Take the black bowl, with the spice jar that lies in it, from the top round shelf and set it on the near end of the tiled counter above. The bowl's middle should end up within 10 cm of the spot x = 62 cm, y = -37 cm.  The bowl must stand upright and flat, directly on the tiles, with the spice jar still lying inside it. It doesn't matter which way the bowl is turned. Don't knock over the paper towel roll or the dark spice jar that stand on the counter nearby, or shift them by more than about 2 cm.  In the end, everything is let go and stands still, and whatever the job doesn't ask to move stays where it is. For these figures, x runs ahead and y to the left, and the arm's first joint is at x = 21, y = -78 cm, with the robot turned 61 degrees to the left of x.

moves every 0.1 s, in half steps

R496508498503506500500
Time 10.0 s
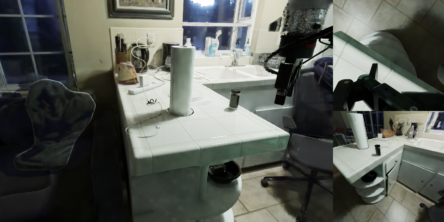C522 R577547378499600500434499425087e669466303

R492516496507510500500
R484534489516520501500
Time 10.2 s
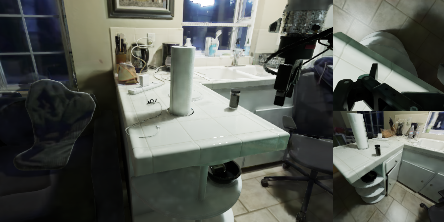C522 R576548378499600501433500426087e669466303

R479548486522528503500
R477570483531536504500
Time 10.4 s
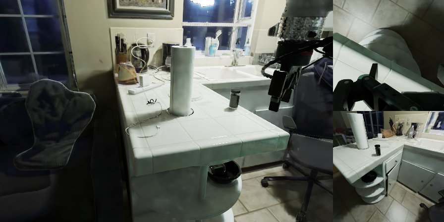C522 R573552376499600505428503431087e668466302

R481584482535542506500
R485596481539546508500
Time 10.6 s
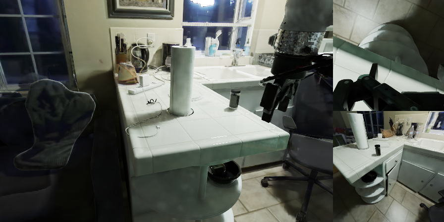C522 R570559374498599513421507439087e667466300

R489602483540548510500
R492608486541550511494
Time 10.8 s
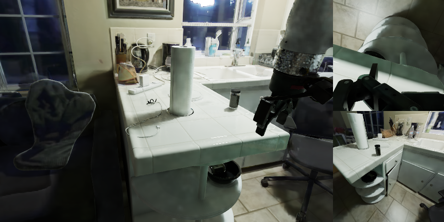C522 R568567371498597522414510450087e665466297

R493610490541550514494
R491616494541548517489
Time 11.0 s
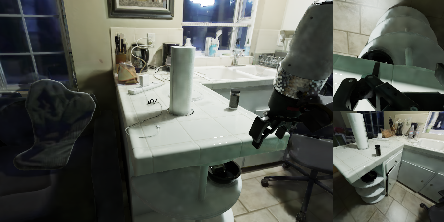C522 R567576369498595533408511462081e662467294

R490622497539548518494
R490626503537548519490
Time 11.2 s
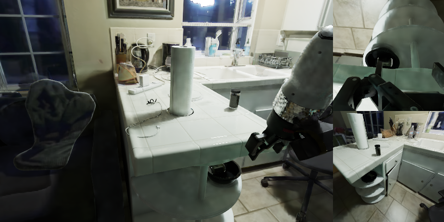C522 R567585369499590543404510475075e655467292

R488628504533546520495
R487628510531546521490
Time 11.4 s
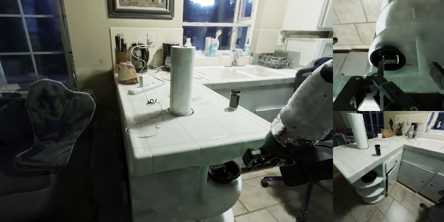C522 R566594369500586552401508487069e645467290

R487628515529546525494
R488628527531546527489e305582435
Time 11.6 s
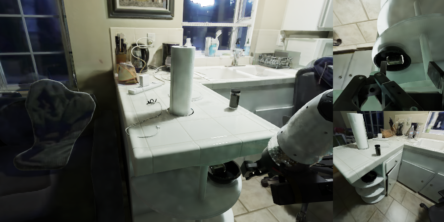C522 R566603369501583556400503498063e633469288

R488630537535548529494e301622407
R497632555540550530490e301660390
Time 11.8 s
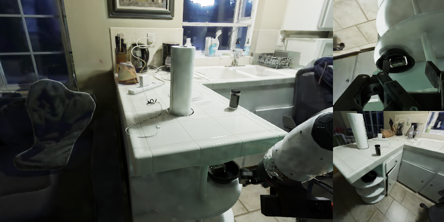C522 R565610369502580560400496509057e622474285

R505636572545552529495e308696380
R517634595548550526490e318722387
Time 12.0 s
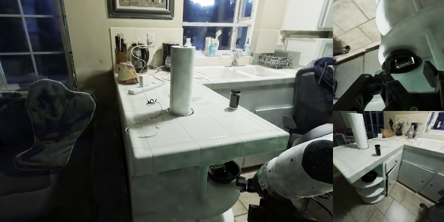C522 R565620372506576565403488523052e610483279

R520624613548548526494
R519602631547544525492
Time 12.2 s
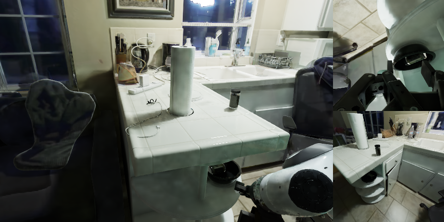C522 R569629379511570571408480534046e599497273

R514588640543540527500
R509574641538536527500
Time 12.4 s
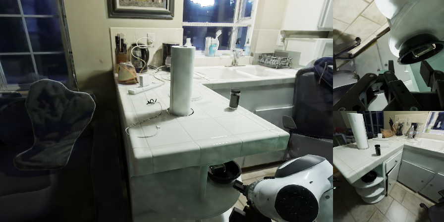C522 R572634388516563576414470542043e591510271

R509564641532534526500
R507550628527528522500e432654526
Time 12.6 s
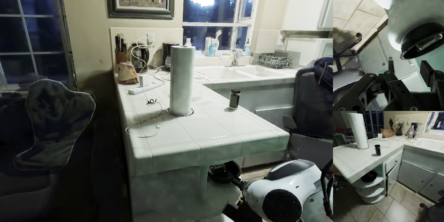C522 R574638397520558579421462548043e585521272

R504542615520522520500e444630532
R499532591515514513500
